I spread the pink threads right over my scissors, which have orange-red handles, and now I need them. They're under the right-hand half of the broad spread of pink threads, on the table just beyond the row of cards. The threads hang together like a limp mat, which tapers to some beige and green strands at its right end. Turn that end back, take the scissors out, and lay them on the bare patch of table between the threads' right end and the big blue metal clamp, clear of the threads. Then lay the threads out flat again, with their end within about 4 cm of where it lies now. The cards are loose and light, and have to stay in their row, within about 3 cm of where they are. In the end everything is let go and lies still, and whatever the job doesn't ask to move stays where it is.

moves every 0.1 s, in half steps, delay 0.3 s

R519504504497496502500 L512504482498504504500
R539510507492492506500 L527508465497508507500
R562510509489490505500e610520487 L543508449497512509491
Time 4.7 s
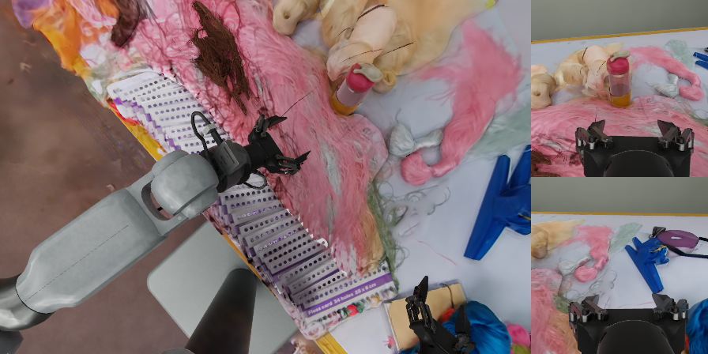C583 R591650213553557563577500436090e488599100 L519649294568558545555501416089e399601208

R568506511489488505500e626514486 L545510442495514511491e504508545
R569510509485486503500 L549508440495514511493e469488635
R563508507486488505500 L545510442496514512491
R561508507487490506500 L545514438499518516492
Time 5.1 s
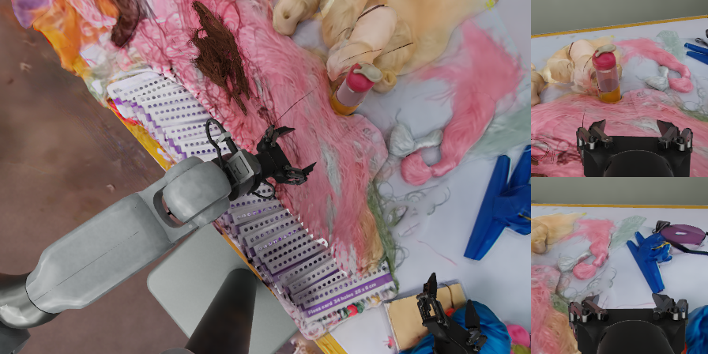C583 R599653215545563563581501441090e503600098 L525652285567564539549502413082e399601217

R564512495482486502500 L547514434497518514495
R548508492486490500500 L531510457498512508500
R539506490484492501500e624430483 L531510460498512508493
R530510494480492506500e643410489 L535516449498512511493e557484590
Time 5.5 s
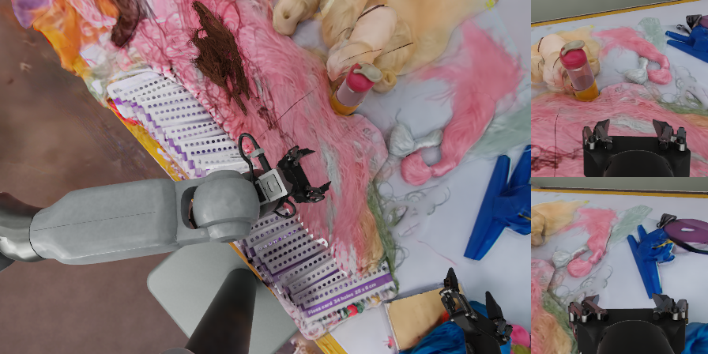C583 R609655218537570561585502447090e532595093 L534654274564571531541503409073e399597245

R548504489476490504500 L544512443498516511494
R542496491486492500500 L529510461498512508500
R543498488484492501500 L528510464498510508492e559488554
R532508490481492508500e598412530 L537514451496512512493e578484561
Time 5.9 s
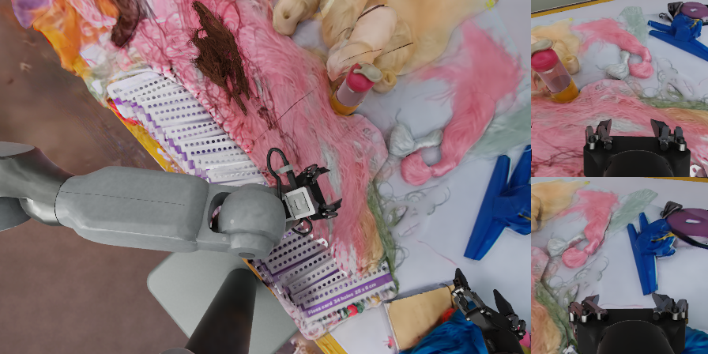C583 R613657217529578555587502451090e556581091 L541656264562575523532503405067e409594262

R551502487479492505500 L546514447498514511495
R548494489486494500500 L531510464498510508500
R537494494488496501500e553440531 L527516462498508508493e564488529
R527502494486494505500 L535520456500510510493e578488529
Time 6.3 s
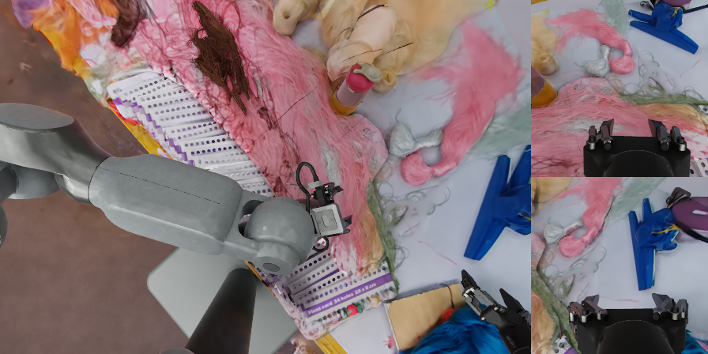C583 R618659215522586547590501456090e573567096 L548658254558580517525503403060e422592272

R540498494485494503500 L544522443497514509495
R532492497491498501500 L526516470497508507500
R520492498 L524522471499504506493e555488513
R505498497 L531528460500506507493e571490507
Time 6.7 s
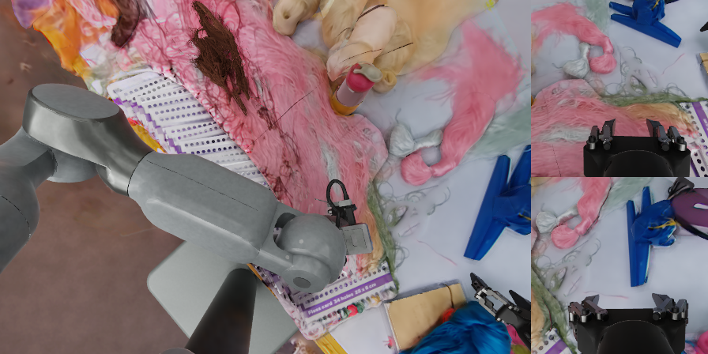C583 R623660214517590540592501460090e583556102 L555662245554584511518502402053e436591277

R501502494e511476505 L538528452500508507495
Re513472508 L533530460499506506492
R509496499 L527530465499504506493e558492496
R506496501 L521526471499504506495e557482505
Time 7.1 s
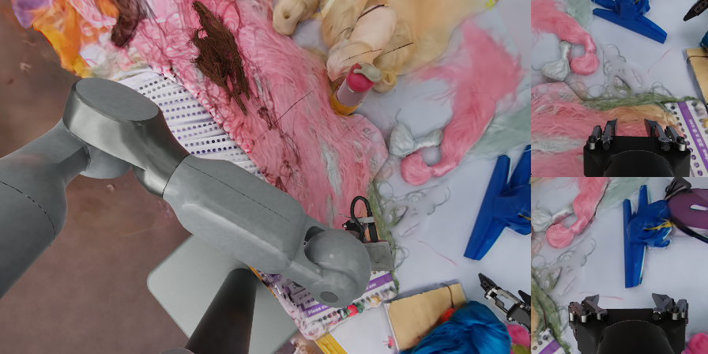C583 R624660214516591539592501460090e587552105 L561666236551586508513501401046e449590277

L521520481501504504500
R498502497e510474508 L514516485
Re513472508 L511514485499502503500e537480508
R504498499 L508512487e542472515
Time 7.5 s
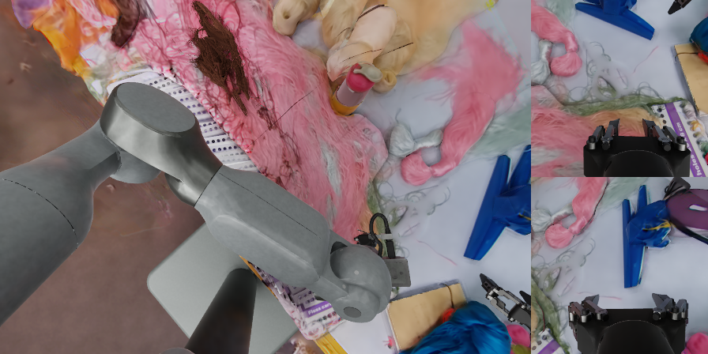C583 R625659214517591539592499460090e588549105 L566670230548587505511500401040e458589276

L511508495503504501500
L506510491
Re508478509 L508510490499502503500e533478506
Re511474509 L508508490e540470512
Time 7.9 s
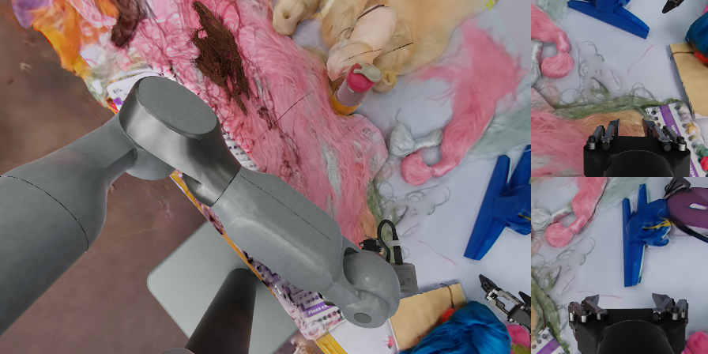C583 R625659214517591538592499460090e589546107 L568673227547588504509500400040e466586277

L509504499
L502506499
L500504500e509492503
Le508492504
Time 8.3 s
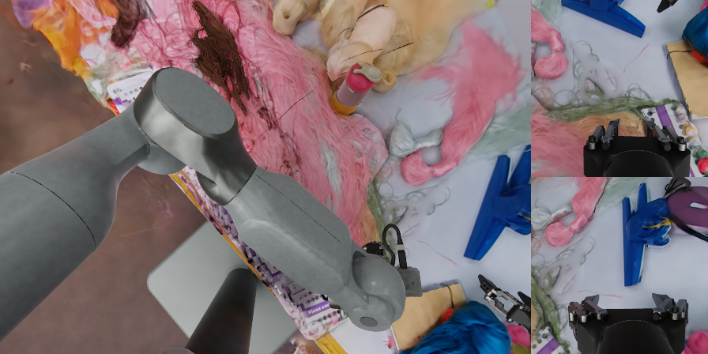C583 R625659214517591539592499460090e590544107 L570674225546589504508500400040e471583278

hold
hold
hold
hold
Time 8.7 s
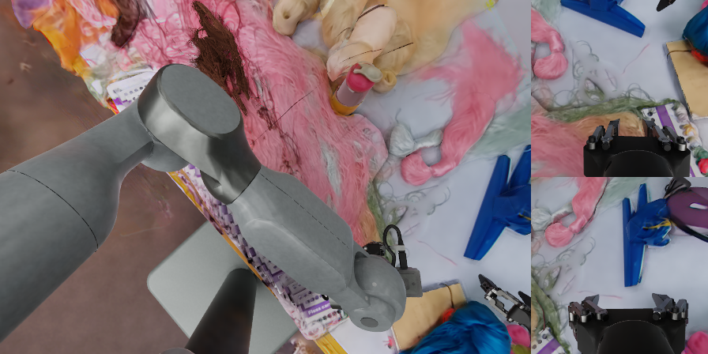C583 R625659214517591538592500460090e590544108 L570674225546589504508500400040e472582278

hold
L502506499500500500493
L506510498500500500493
L507514500500500500495e522484504
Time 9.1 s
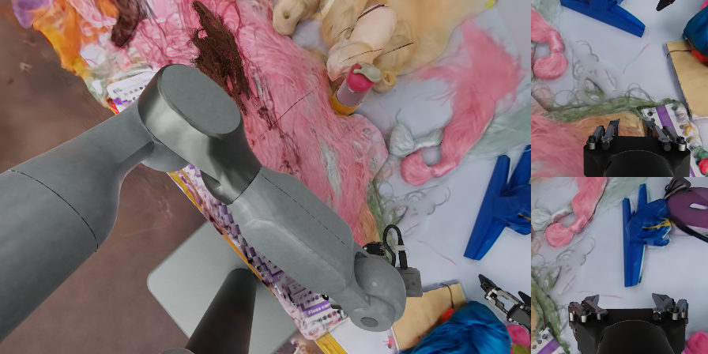C583 R625659214517591538592500460090e590544108 L570674225546589504508500400040e472582278

L506516501e525480505
L507512507
L508514504
L508514502
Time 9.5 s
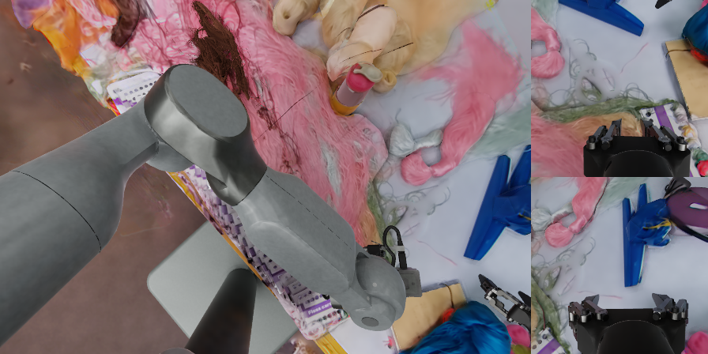C583 R625659214517591538592500460090e590544108 L571676224546589503508499400033e475581278

L507514503e518490498
L506514501e519488499
L508512504
L508514504
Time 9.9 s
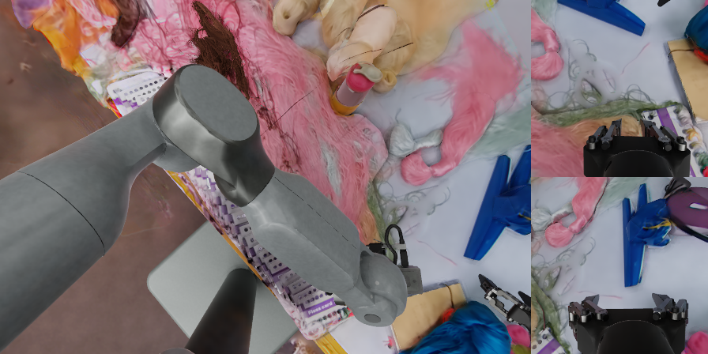C583 R625659214517591538592500460090e590544108 L572679224546589503508499400033e477580277

L507514503
L506514501
L506514501
L504510502
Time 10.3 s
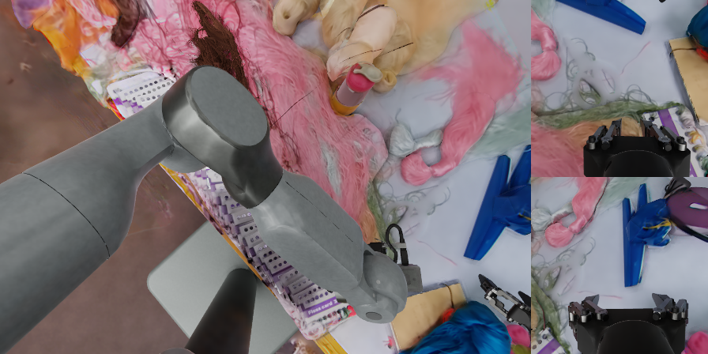C583 R625659214517591538592500460090e590544108 L574682225546589503508500400033e480579276

L501512502e511494498
L500514500e511496498
L499514503
L499514503
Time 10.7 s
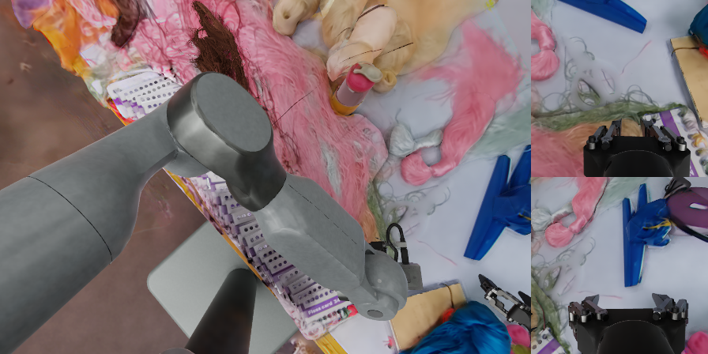C583 R625659214517591538592500460090e590544108 L575684225546589503508499400033e481579275

L498516501
L500500500
L500500500
hold
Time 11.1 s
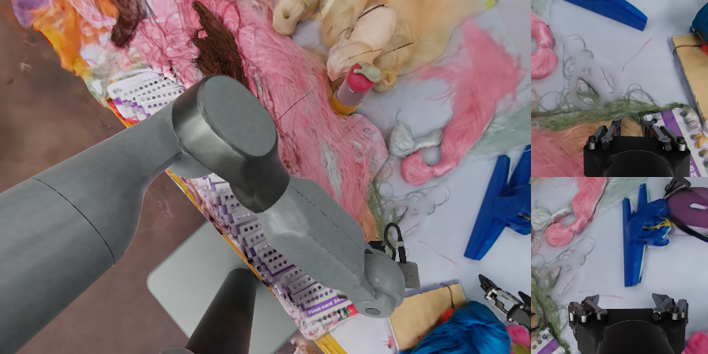C583 R625659214517591538592500460090e590544108 L575686225546588504508500400033e482579275

hold
L500502500500500500467
L500502500500500500467
L498500494498500501478
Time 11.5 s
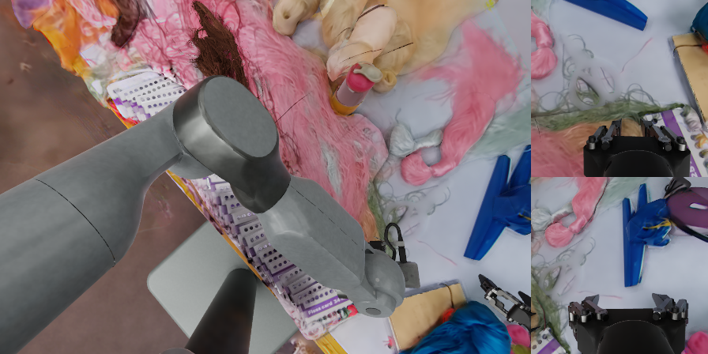C583 R625659214517591538592500460090e590544108 L575686225546589504508500400033e482579274

L496502498500500500482
L496502498500500500482
L496502498500500500482
L496502498
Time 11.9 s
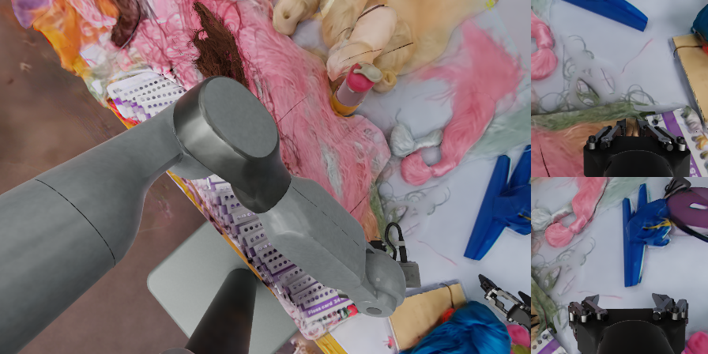C583 R625659214517591538592500460090e590544108 L576686225547588504508500400019e482579274

L496502498
L496502498
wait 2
L497480502494500495490
L495458503488500489490
L497428509478500481490
L503402512473500475489
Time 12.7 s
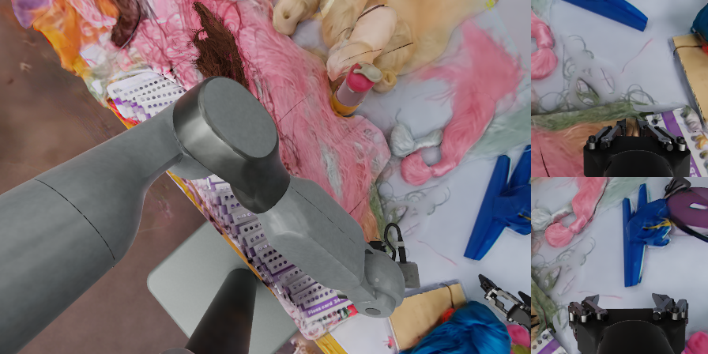C583 R625659214517591538592500460090e590544108 L575685225548588502508498400018e479578277

L500390522474500472489e404476561
L496388522474500472489e397478551
L488392525471498472490
L484394530471498472490
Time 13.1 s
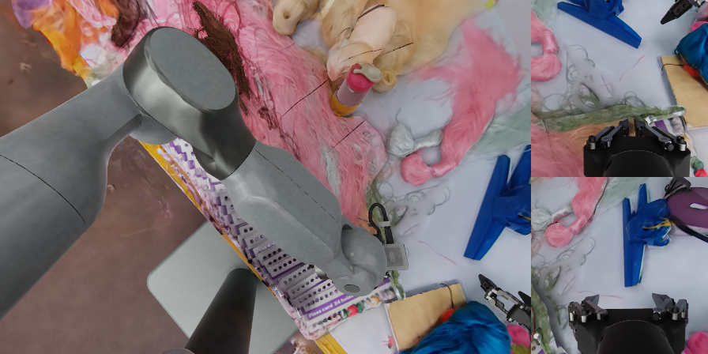C583 R625659214517591538592500460090e590544108 L573670227560579487506480402012e466574287

L479398536472500473490
L478400539474500472490
L475402549474498472490e397472512
L471406549474498472490e399476504
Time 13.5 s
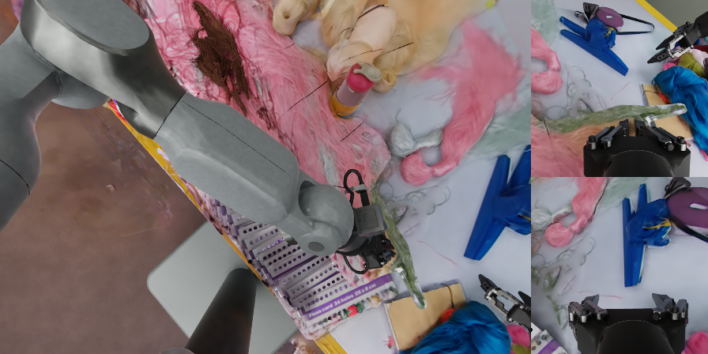C583 R625659214517591538592500460090e590544108 L568653231571565473502460408011e447569295

L465408555474498472490
L462408558472498473490
L459412564473498475490
L456416567475498474490
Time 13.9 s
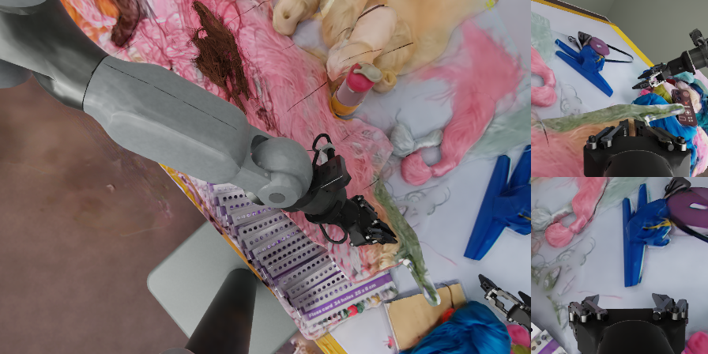C583 R625659214517591538592500460090e590544108 L561635239582544462493443418011e427563297

L453422576475498474490
L449428578475498474490
L451436577475496474490e455494485
L452444574476496475490e466502482
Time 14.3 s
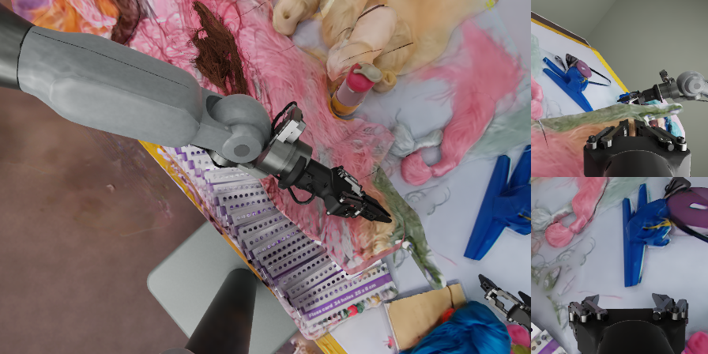C583 R625659214517591538592500460090e590544108 L551617250587519455481429433011e412556297

L469466553486498483490
L487484533494498492490
L495486518495500493490
L496484515497500492490
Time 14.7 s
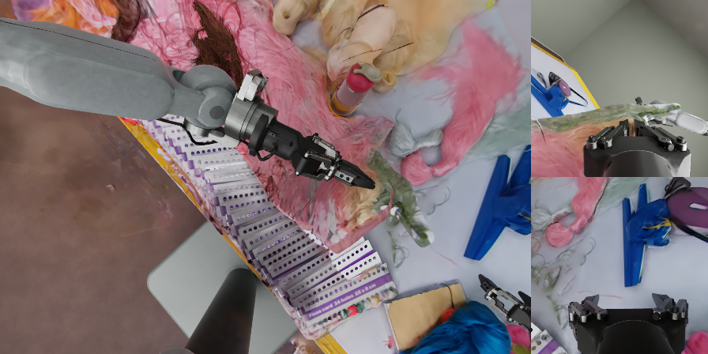C583 R625659214517591538592500460090e590544108 L541606263589496455469421447011e404554294

L497486517498498494490
L497486514498498494490
L497486514
L500490510
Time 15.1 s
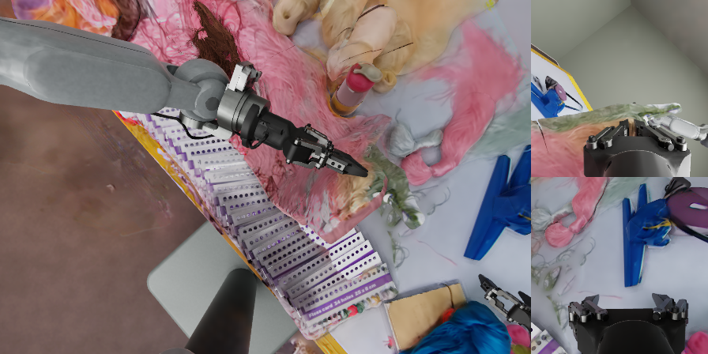C583 R625659214517591538592500460090e590544108 L538604266589490456466420450011e403554294

L503490508
L503492505
L503492505
L503492505
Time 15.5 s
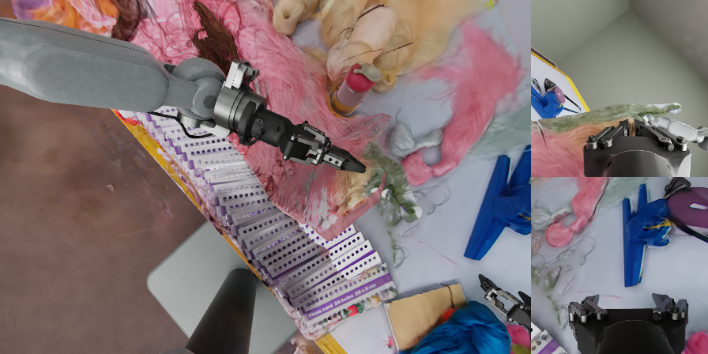C583 R625659214517591538592500460090e590544108 L537603267589489456465420450011e403554293

L503492505
L503494505
L502494503
L501496502
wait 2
